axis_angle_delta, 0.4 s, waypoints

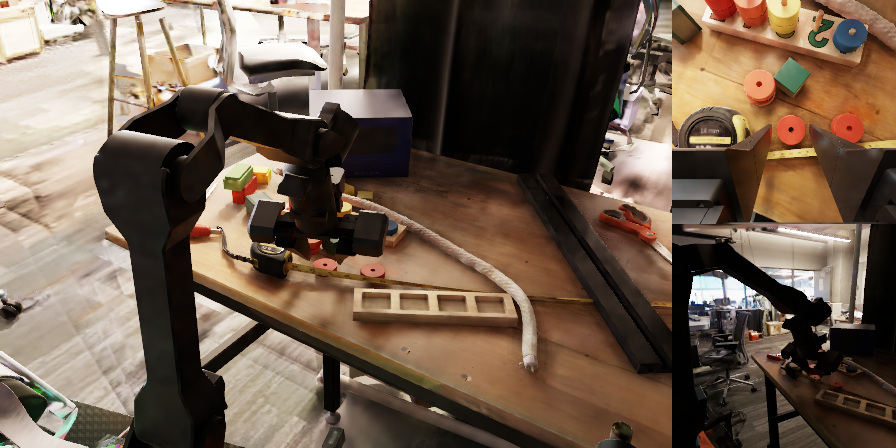R 376 33 26, 40 10 -91, 24 -97 0, 43. Camera -299 -334 519, 77 40 -50, 46 -89 0

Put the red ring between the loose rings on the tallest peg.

position: 0.0 0.0 -0.8; rotation: 0.34 0.94 -0.07 0.4; gripper: 4.3
